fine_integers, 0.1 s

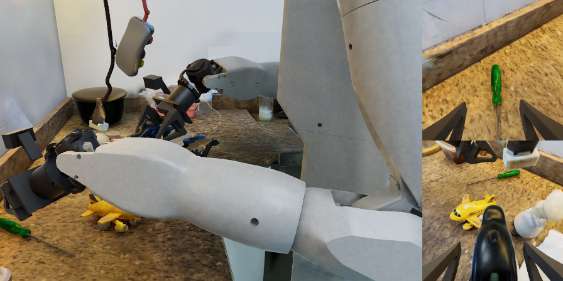R 429 111 150, 23 80 -56, 96 -29 -1, 71. L 503 383 101, 82 0 -57, 0 -100 0, 59. Camera -66 717 429, 45 -82 -35, -88 -48 0
42913,11054,14987,-19024,-14015,-9981,7129,50317,38320,10054,-27837,45,-14494,5936

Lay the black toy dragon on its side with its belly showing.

43065,11092,15185,-19011,-14064,-9986,7156,49799,37916,10289,-27832,46,-14763,6043
